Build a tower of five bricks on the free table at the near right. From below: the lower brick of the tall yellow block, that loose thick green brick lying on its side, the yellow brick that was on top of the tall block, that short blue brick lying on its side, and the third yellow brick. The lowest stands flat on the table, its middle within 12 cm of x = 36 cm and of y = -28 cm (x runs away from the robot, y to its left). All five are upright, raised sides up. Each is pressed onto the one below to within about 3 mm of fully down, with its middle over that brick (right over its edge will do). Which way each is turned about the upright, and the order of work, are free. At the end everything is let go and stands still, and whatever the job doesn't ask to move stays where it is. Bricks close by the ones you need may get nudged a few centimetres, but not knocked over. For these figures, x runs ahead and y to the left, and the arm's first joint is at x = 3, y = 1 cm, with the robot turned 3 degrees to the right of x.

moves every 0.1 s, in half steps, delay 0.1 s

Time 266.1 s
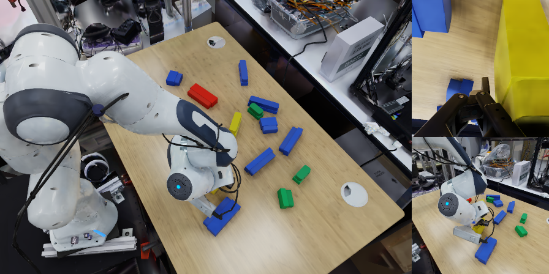C559 R518736359537578550421499561048e436589330

R501482502
R504486505
R505492505
R503500503
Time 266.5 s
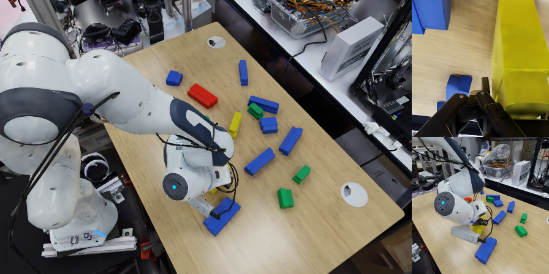C559 R518733359539578550421501561048e433588329

R502504501
R501506502
R501506502
R501506502
R501506502
R501506502
R501506502
R501506502
R501506502
R502504501
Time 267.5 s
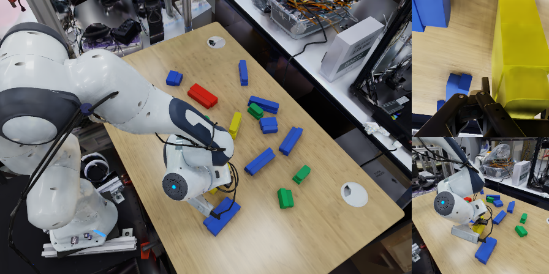C559 R517733359539577550420501561048e432588329

R502502501
R504500501
R504498501
R504498501
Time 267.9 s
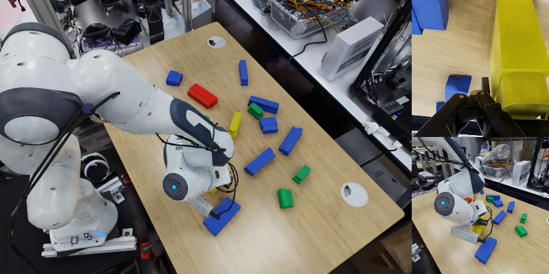C559 R517733359538578550421500561048e433588329

hold
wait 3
R501498498
R505494495
R505494495
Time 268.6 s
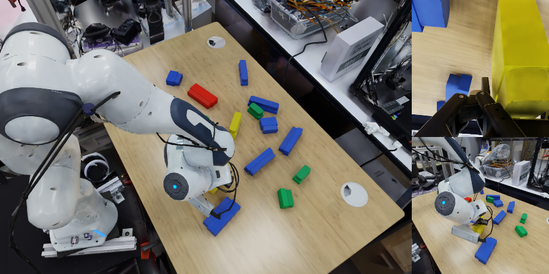C559 R518733360538577550421500561048e433588329

R503494495
R502496493
R500496494
R500496494500502500460
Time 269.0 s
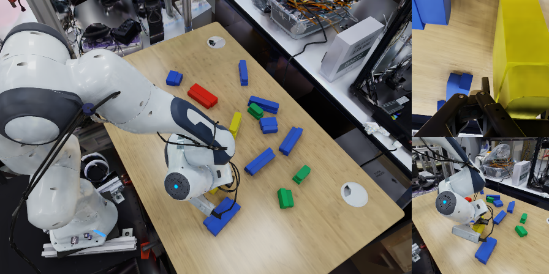C559 R518733360538578550421500561048e433588329

R500496494500502500460
R501496496500500500460
R499496496500500500466
R499496498500500500469
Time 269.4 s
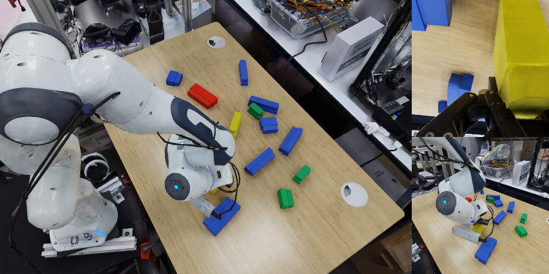C559 R519733359538578550421499561032e433588329

R499496498499500498469
R499496498499500498469
R499496498
R499496498
R498496499
R498496499
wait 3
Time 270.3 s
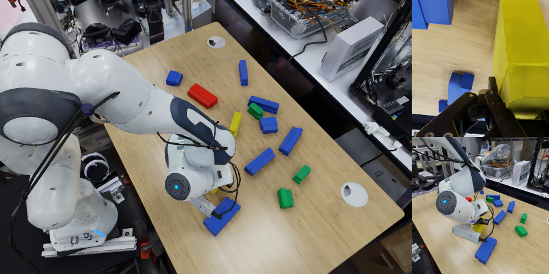C559 R519732359538577550421500561032e432588329

hold
hold
hold
hold
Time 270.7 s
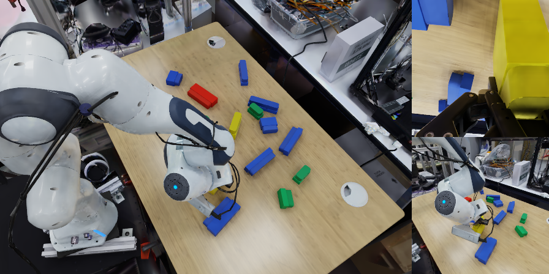C559 R518732359539577550421500561032e432588329

hold
hold
R503500503495500505490
R505498505488500510490
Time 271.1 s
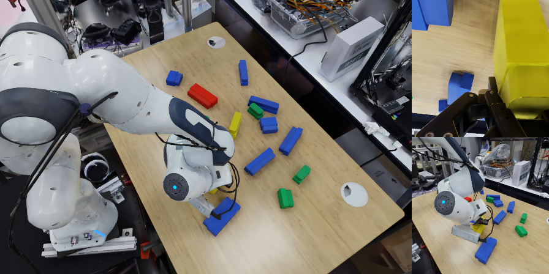C559 R518732359539578550421500561032e432588329

R510494514478500519490
R515490525470500527490
R520488536465502531490
R520490536468502528490
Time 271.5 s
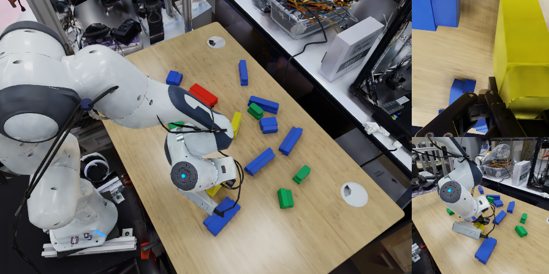C559 R519732358529587539420500560032e431588330

R517494531473504522490
R514498527475506522490
R510504520478506517490
R509506518473506522490
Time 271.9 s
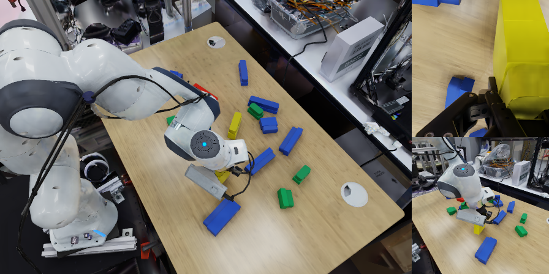C559 R521730361521594528420500559032e431588332

R510510520468506526490
R512514521464506533490
R517518524460506536490
R523522523458506535490
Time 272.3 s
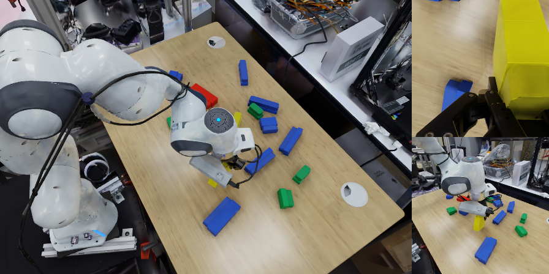C559 R521729364509599511419500559032e433589332

R529530521456506535490
R530538519456506535490
R532542518453506534490
R532544516455504531490
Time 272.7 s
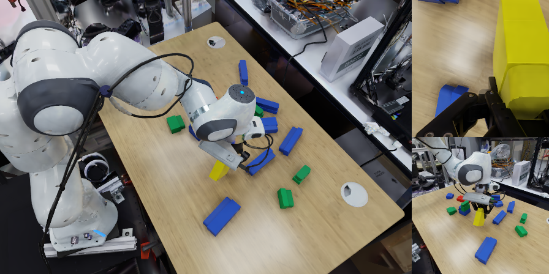C559 R522730366494600495420498560032e438591335

R530540510463504525490
R529538508465504522490
R526536503464504520490
R523532502464504520490
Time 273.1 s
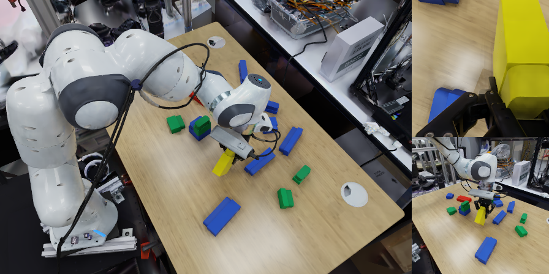C559 R524733369480596479420497560032e449598342

R524532504466504518490
R522530504467504516490
R521528502474504509490
R518524499479502506490
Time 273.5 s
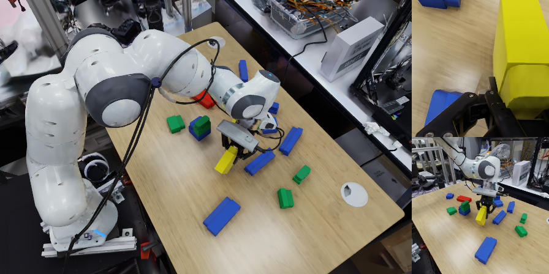C559 R525735370472591469420496560032e455603346

R515518496484502502490
R512514492486502502490
R510512491485504500490
R508512492487502499490
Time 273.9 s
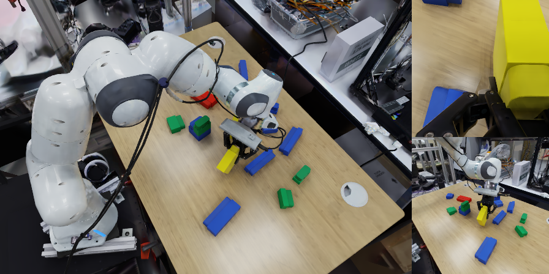C559 R526736370471590467421497561032e457606348

R507512496489502499490
R504510499492502500490
R502506499
hold
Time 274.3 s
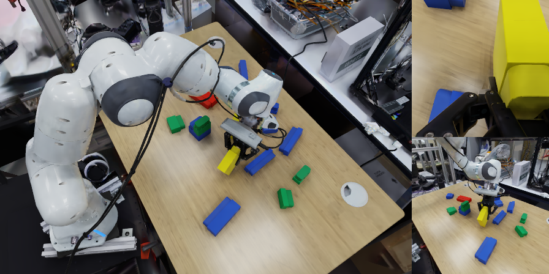C559 R527737369471588463421500561032e458608350

hold
R499496498
R498496499
R498496501
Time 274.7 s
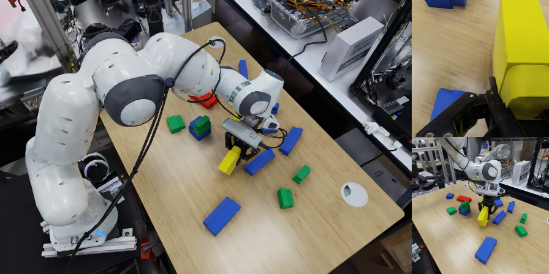C559 R527738369471588463421500562032e459608350

R496498501
R496498501
R496498501
R496498501
R496498501
R496502501504500499490
R497506503507500496490
R495510504507500496490
R494514502506500498490
R497514503506500498490
R500516508506500498490
R506518513506500498490
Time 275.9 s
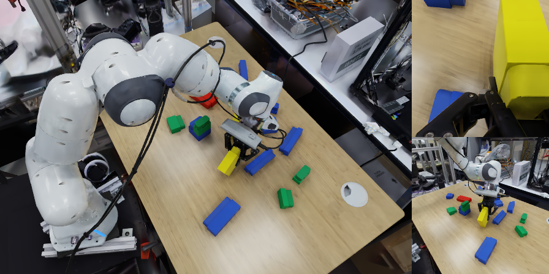C559 R527738369471588463421500562032e459608350

R509520518506500498490
R515520523507500496490
R521522529509500495490
R524522535512500492490
R528522540514500492490
R528520542520502488490
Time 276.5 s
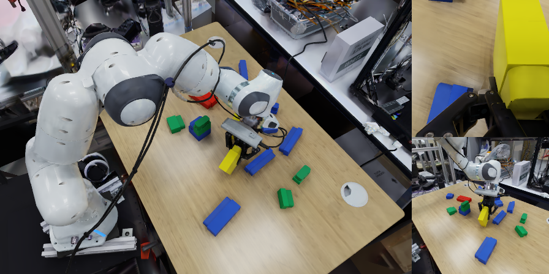C559 R528739371473589464421501561032e459608350

R529518544523502487490
R528512542530502481490
R523504537533500478490
R516496529539500477490
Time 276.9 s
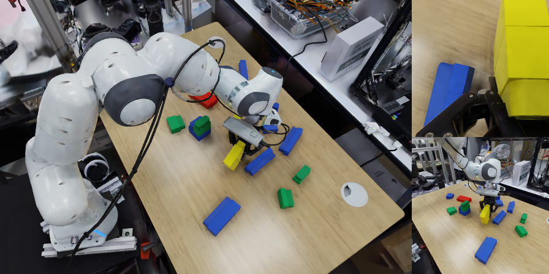C559 R534739377481594473421502562032e458607349

R505490519539500477490
R500486515541500476490
R497482511541498474490
R494476510537498477490
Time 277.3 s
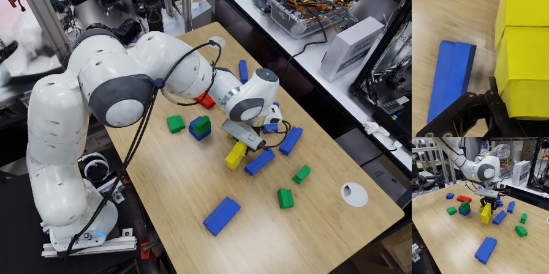C559 R537736381494599490422501562032e454602345

R494470508535498478490
R496462509531498479490
R501454510528498480490
R506448515526498480490
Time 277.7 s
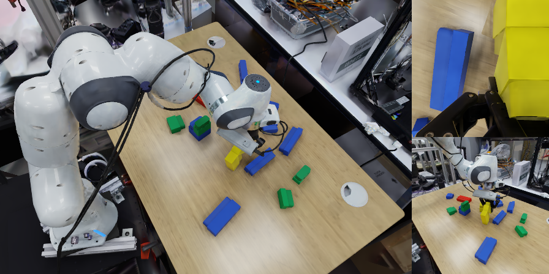C559 R538732384503600505422500562032e449598341

R512442520526498480490
R520444526526498480490
R527446530526498480490
R526460526520498484490
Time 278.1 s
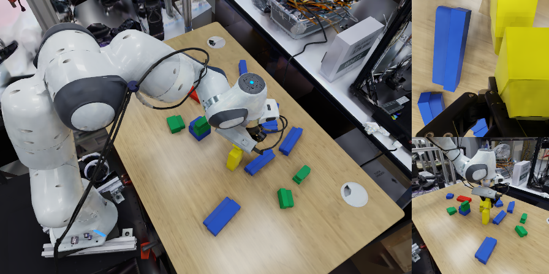C559 R540725388510598515422499562032e445595339

R522474519515498486490
R518484512509498489490
R517488508508498492490
R516490506508498492490
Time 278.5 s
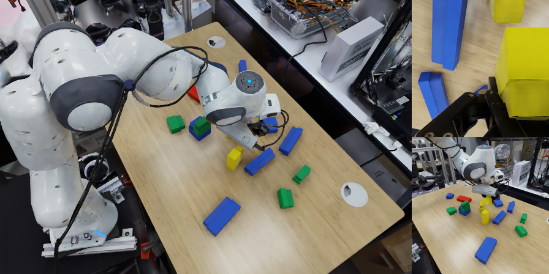C559 R543721393515596521421499562032e444595339

R519490507508498492490
R521490507508498492490
R518492503507500494490
R516494500505500495490
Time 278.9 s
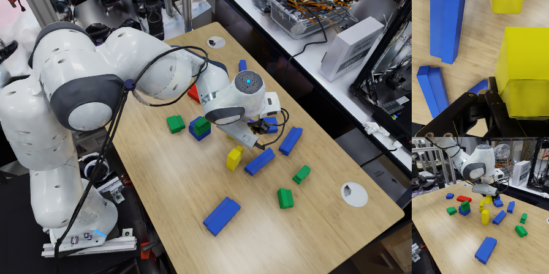C559 R544720394517596523421499562032e444595339

R516496498505500495490
R516496498505500495490
R513496496503498495490
R513498496
R512498497
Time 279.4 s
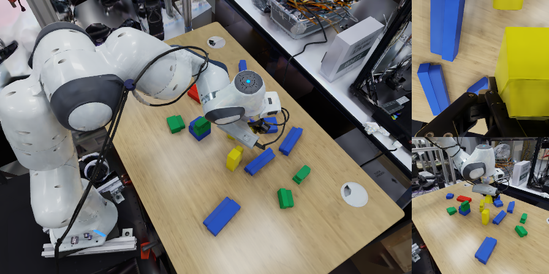C559 R545720394518595524421499561032e444595338

R508500498
R504502501
hold
R501504502
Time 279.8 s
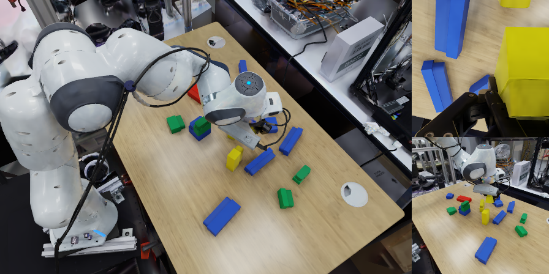C559 R546719394519595525421500561032e444595338

R500504500
R500504500
hold
hold
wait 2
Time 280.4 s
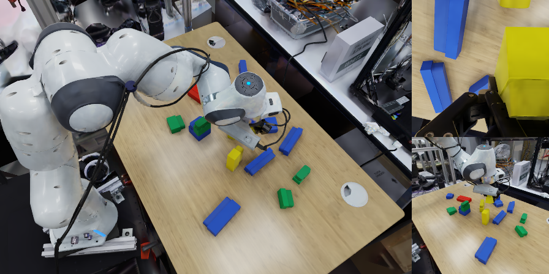C559 R545720394519595525421500561032e445595338

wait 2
R501486489504498499490
R500472479505494496490
R499444451510486493490
R495418423514480490490
R486418404516478489490
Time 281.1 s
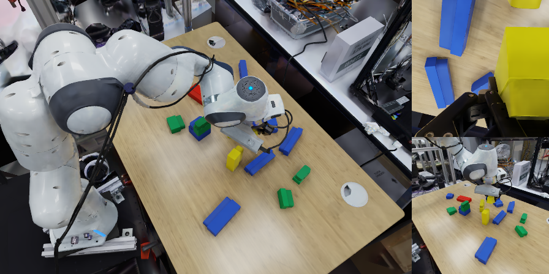C559 R548716390521593531418500557032e443593336

R473428395514476492490
R464444400512476492490
R461474405513476494490
R462498409513476494490
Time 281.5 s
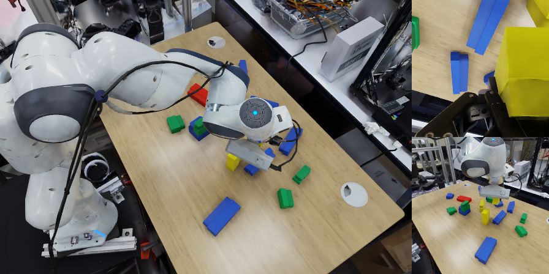C559 R549708376522589539413500549032e437590331

R466514410515476496490
R470532417515476496490
R475544424517476495490
R481556431519474495490
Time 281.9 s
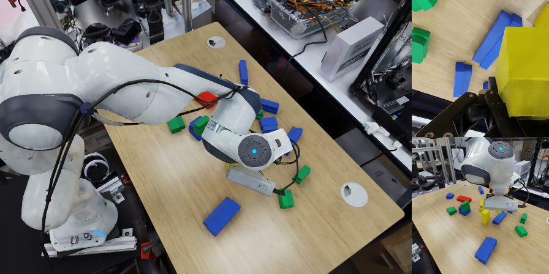C559 R546711362521585547408501540032e436590327

R485546454514480498490
R489554461516478500490
R495558466520474498490
R499558467524474495490
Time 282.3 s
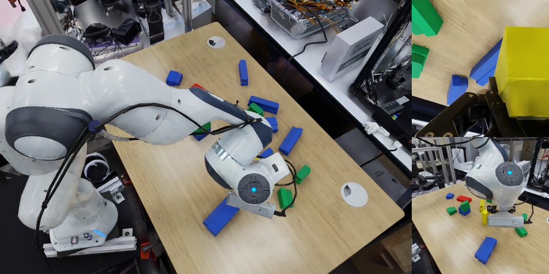C559 R544719353518582555405501530032e442592324

R504566463526472497490
R505568465526472497490
R506552478522478498490
R509548489518482499490
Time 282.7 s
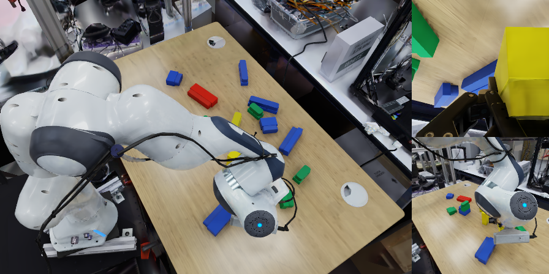C559 R543730347511574566401500516032e452597319

R508542498515486500490
R505528503511490501490
R503524503509494502490
R503520503506496500490
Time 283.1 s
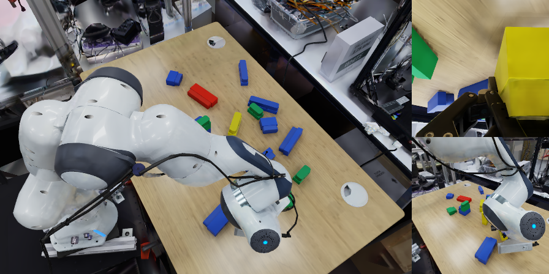C559 R543736346508572569401500511032e459602317

R501516504506498500490
R501514502506498500490
R501514502
R500510500
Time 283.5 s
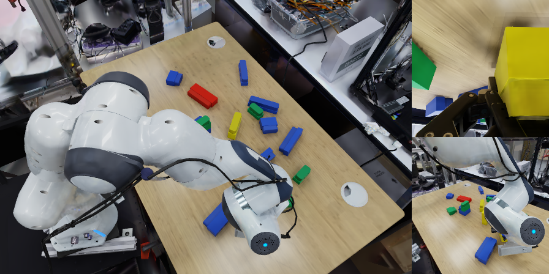C559 R543740346508571570401501510032e461604316

R500510500
R500510500
R500508500
R500506500
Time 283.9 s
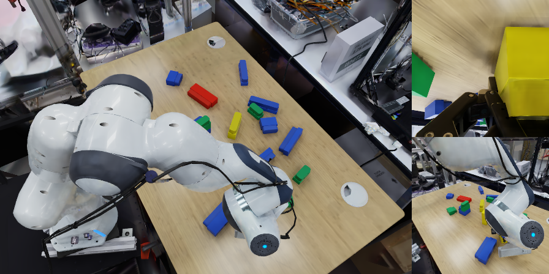C559 R544742346508571570401500510032e463605316

R500504500
R500504500
R498504501
R498504501
R498504501
R498504501
R498504501
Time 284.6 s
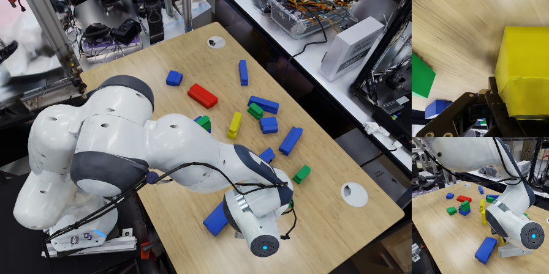C559 R544742346508570571401500510032e463606315

R498504501
R498504501
R498504501
R498504501
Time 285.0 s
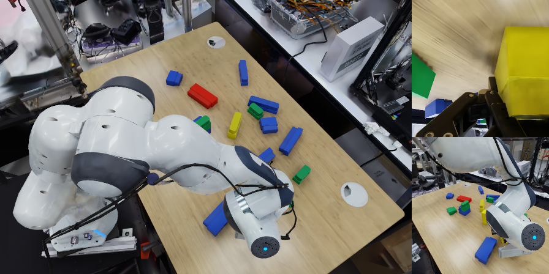C559 R544742346507570572400500510032e463606315

R498504501
R498504501
R498502501499500502521
R498502501499500502521
R498500501499500502521
R500496500498500501514
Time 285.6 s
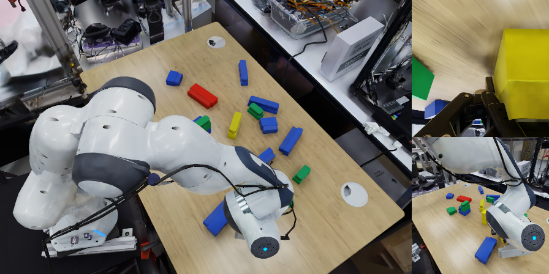C559 R543743347507569572400499510048e464606315

R501476498498500501505
R501460496
R501424496
R499388498496500499500
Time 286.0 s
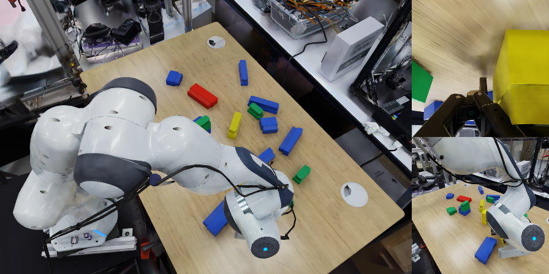C559 R544742347507569572400500510053e463605316

R496360509488504501500
R488344518480508503500
R475354536466512505500
R465372545457516508500
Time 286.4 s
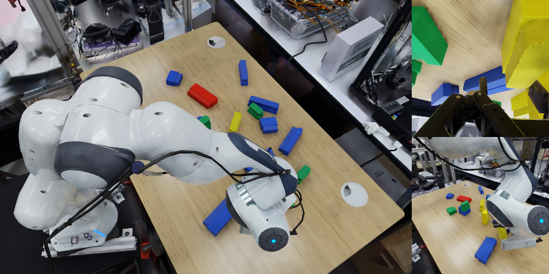C559 R547729348507572569401500511053e457600318

R459394553448520508507
R458408557446522507507
R459424555446522507505
R463436552446524507500
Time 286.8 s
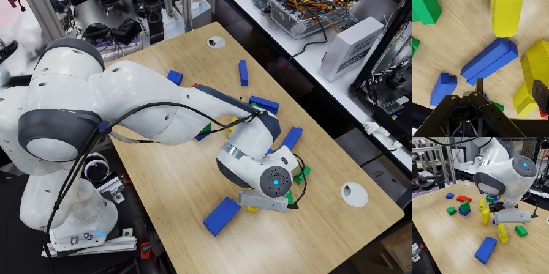C559 R544717357506587549402497517060e444592325

R467450547446524509500
R473460543448526508500
R478472541448526508500
R487476541450526508500
